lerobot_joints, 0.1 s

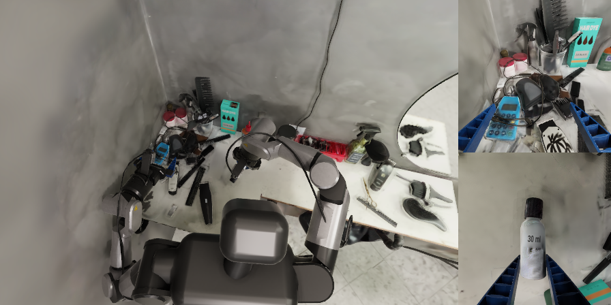R joints -118 -42 99 -77 64 -68 -7, 457 -17 64, 11 13 -99, 44 88 16, 34. L joints 3 31 31 -134 -120 -58 -78, 441 318 117, 93 -25 -27, -25 -97 0, 101. Camera -107 27 1081, 52 2 -85, 7 -100 2
{"right_j1.pos": -117.9, "right_j2.pos": -42.1, "right_j3.pos": 98.7, "right_j4.pos": -77.1, "right_j5.pos": 63.5, "right_j6.pos": -67.8, "right_j7.pos": -6.7, "right_grip.pos": 33, "left_j1.pos": 3.0, "left_j2.pos": 30.5, "left_j3.pos": 30.9, "left_j4.pos": -134.1, "left_j5.pos": -119.7, "left_j6.pos": -58.1, "left_j7.pos": -77.9, "left_grip.pos": 100}

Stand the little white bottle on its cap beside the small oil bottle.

{"right_j1.pos": -126.6, "right_j2.pos": -43.1, "right_j3.pos": 104.1, "right_j4.pos": -89.4, "right_j5.pos": 76.6, "right_j6.pos": -63.4, "right_j7.pos": 3.3, "right_grip.pos": 0, "left_j1.pos": 3.0, "left_j2.pos": 30.5, "left_j3.pos": 30.9, "left_j4.pos": -134.1, "left_j5.pos": -119.7, "left_j6.pos": -58.1, "left_j7.pos": -77.9, "left_grip.pos": 100}
